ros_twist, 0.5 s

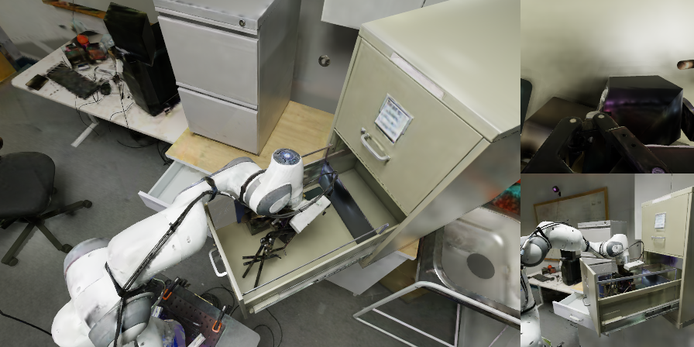R 490 -239 220, -5 -12 -99, -95 31 1, 53. Camera 97 -348 1117, 50 28 -82, 49 -87 0

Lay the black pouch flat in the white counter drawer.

twist: {linear: {x: 0.009, y: 0.003, z: 0.192}, angular: {x: -0.03, y: -0.12, z: -0.03}}
gripper: {position: 0.014}
